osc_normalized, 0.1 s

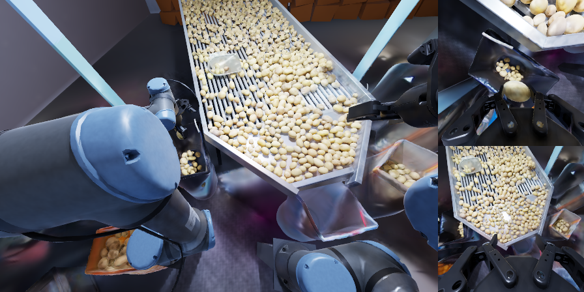R 368 -311 425, 47 -1 -88, 0 -100 2, 88. L 490 314 82, -1 0 -100, -58 -82 1, 60. Camera 68 0 755, 48 13 -87, 15 -99 -7

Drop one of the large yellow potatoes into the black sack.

[0.000, 0.000, 0.000, 0.000, 0.000, 0.000, -1.00, -0.063, 0.052, -0.145, 0.000, 0.000, 0.000, 0.54]
